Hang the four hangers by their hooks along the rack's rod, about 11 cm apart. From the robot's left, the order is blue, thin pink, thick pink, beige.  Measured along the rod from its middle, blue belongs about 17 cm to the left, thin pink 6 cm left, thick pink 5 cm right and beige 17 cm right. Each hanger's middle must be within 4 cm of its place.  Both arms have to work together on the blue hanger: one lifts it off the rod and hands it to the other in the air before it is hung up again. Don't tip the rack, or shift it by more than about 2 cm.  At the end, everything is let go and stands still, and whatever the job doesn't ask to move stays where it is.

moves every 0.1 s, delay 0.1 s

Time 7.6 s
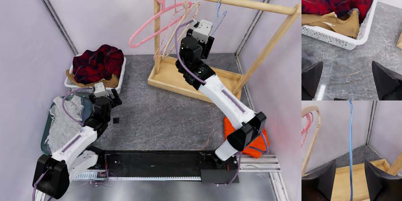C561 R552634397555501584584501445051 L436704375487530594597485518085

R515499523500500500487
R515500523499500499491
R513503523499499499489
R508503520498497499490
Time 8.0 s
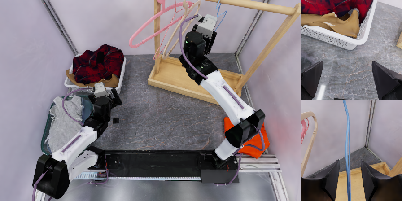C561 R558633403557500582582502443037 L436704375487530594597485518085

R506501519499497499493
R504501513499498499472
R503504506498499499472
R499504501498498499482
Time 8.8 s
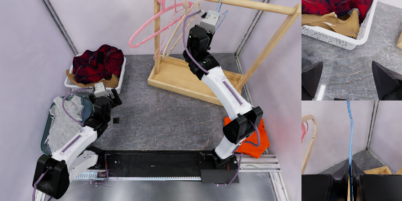C561 R560633409555500584584502445003 L436704375487530594597485518085

R499476499
R500477499
R500487498
R500502498
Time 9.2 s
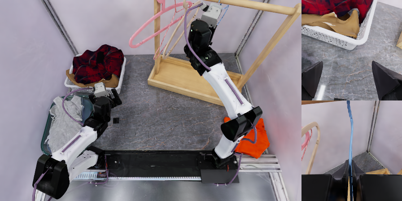C561 R560626409554499584584502446003 L436704375487530594597485518085

R500507500497501499497
R500504500
R500503500
hold
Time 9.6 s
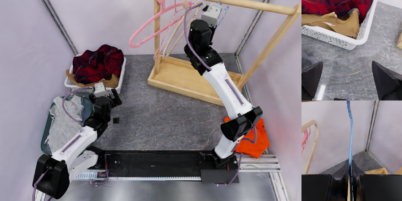C561 R560627409554501584584499446003 L436704375487530594597485518085

hold
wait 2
R507488502
R515476503502500500497
R527470507
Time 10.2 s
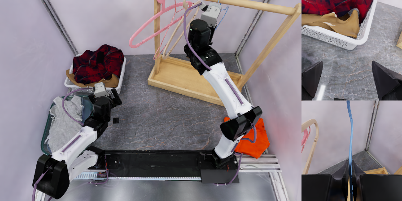C561 R560626409554501584584500446003 L436704375487530594597485518085

R536472508
R542484512
R540496516497498497497
R535510518495496497497
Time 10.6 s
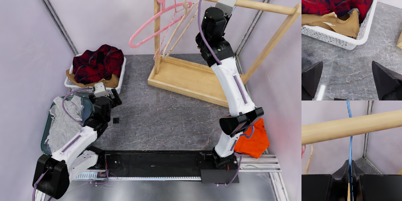C561 R572616410557498582582504443003 L436704375487530594597485518085

R532517519496495497497
R526524516497495498497
R521532513498495498497
R514532505500495499497
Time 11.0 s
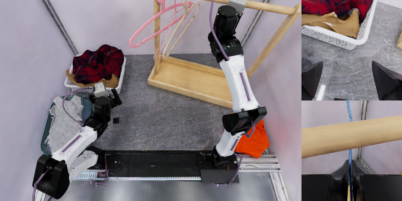C561 R584623416558502582582498442003 L436704375487530594597485518085

R510521497505496500497
R507512490510497501497 L510488499503504501500
R506518489509498501497 L519477499506508502500
R504522490508499501497 L528465498509511503500
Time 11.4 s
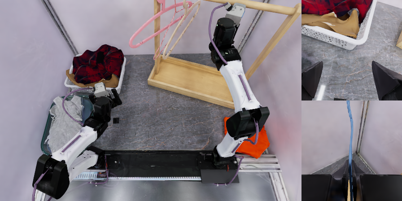C561 R587638417555506583583495445003 L437704374488530595597485517085

R502520489508499501497 L530456499511512504500
R500515487509499501497 L530449501513512504500
R501501487510499501497 L521455502511508503500
R499500482511499501497 L521456502512508503500
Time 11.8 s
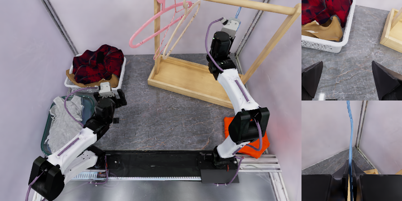C561 R588652416555508583583494445003 L447696373501523597599487502085

R496502478511499501497 L523454502513509503500
R493512473509499501497 L529448502514511502500
R492507477508499501497 L524450503514509501500
R490508476508498501497 L526448503515509500495
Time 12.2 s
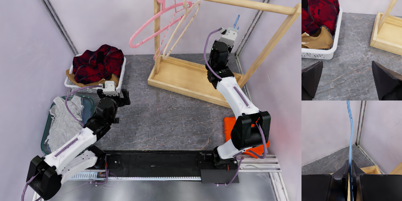C561 R586658411554506584584495446003 L454688372510516598599490492085

R490511473508498501497 L529450503515510500495
R489518467507497501497 L535447503515512500500
R491510473507497501497 L527453503514510499500
R492509473507495501497 L526453503514511498491
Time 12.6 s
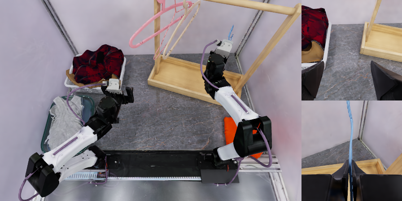C561 R582667404550506586586495450003 L462679372519507598598493482081

R493510471508492501497 L527454502515512498491
R490518466507488501497 L532450502516514498493
R490512473506489501497 L528455501515512498500
R495509475507488501497 L529453501515512497490
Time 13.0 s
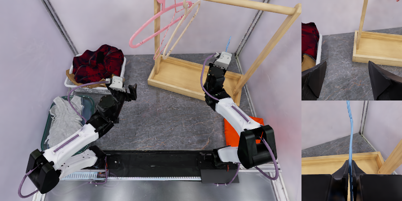C561 R581675395546505589589496454003 L469672373528499596596495472072

R501510475507488502497 L531451500516513496490
R508520468505487501497 L537447501517515496493
R508513475505490501497 L530453500515512496500
R513510478506490501497 L533455499514511496489
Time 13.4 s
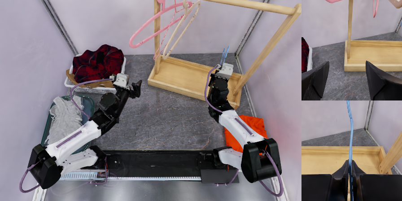C561 R583682386537505593593497463003 L478663374540489591591497460063

R514509479506489501497 L537456498514510495489
R520516474504488501497 L544454499514510495492
R516511478504490501497 L535459499512508496500
R511510480504488501497 L533463499510505496500
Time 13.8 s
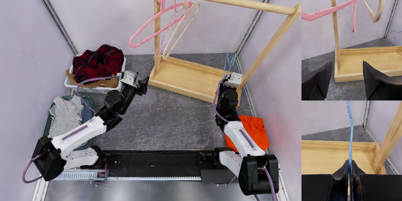C561 R590686380533503594594498467003 L488658374547484587588499452053

R508514482503487501497 L531466499508502496500
R509520481501487500497 L533468500507501496500
R509516482502489500497 L528474502505499496500
R500511487502488500497 L518477503505498496500
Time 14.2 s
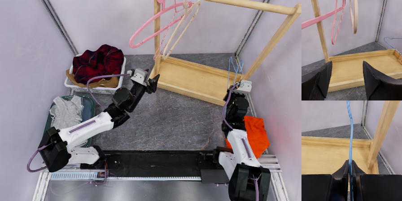C561 R598689374528503596596500472003 L500654373552480583585501447053

R496509489502489500497 L511476506505497496500
R495507491503490500497 L507476508505497496500
R497507491503492500497 L506476509505498496500
R498507491503494500497 L505477509504498496500
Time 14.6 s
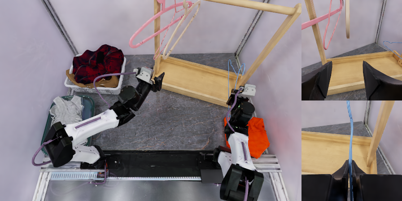C561 R599692371521503598598500479003 L504653375551480583585501448053

R498504492503494499497 L505478508504499497500
R498501492504495499497 L505478508504499497500
R500500492504495498497 L505480508504499497500
R498501493504496498497 L503483507503499497500
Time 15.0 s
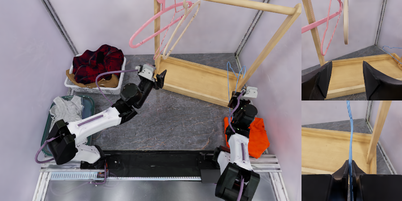C561 R601694369518504598598501482003 L506651377551478583585500448053

R497501495504496498497 L501485505503499498500
R495499497504497498497 L499484504503499497500
R495498497504497498497 L498483503503499497500
R496498498504498498497 L498483503503498497500
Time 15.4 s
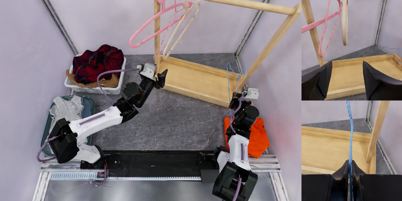C561 R601695368517504599599502483003 L507651378551479583585500448053

R497498497504499498497 L498483503503498497500
R497498498503499498497 L498486503503499498500
R499497499503499499497 L499492502
R500496500 L499498502
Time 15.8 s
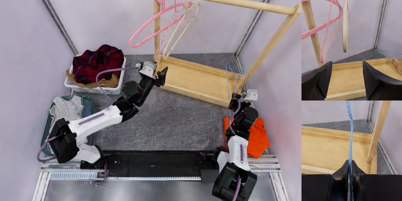C561 R600695367515502599599501485003 L507647378550476583585499448053

hold
hold
R501503500
R501504500
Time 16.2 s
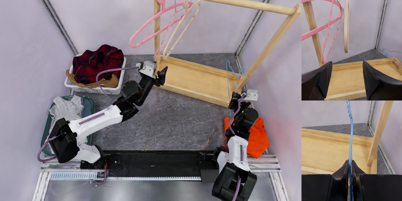C561 R600693368514499599599500486003 L507647378550476583586500449053

R501504500
R500504500
R500503500
hold
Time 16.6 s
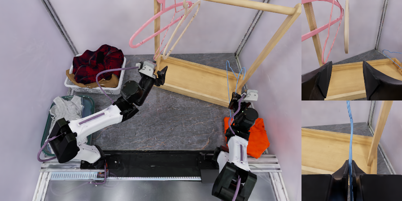C561 R600694368515500599599501485003 L507647378550475583586500449053

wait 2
L504497507500499500491
L507494514500499499491
L512492523500499499484
L513495525499500500489
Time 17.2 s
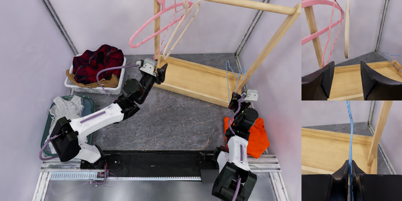C561 R600694368515500599599501485003 L508644381549474583586500450043

L513498521499501501492
L513500515499502501494
L513502511498503502494
L511504508498503502500
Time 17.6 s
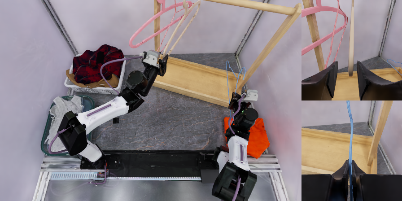C561 R600694368515500599599501485003 L510641388546472584588499452031

L509507505497503503471
L507509501497503503472
L507509499497503502483
L506509499497503502494
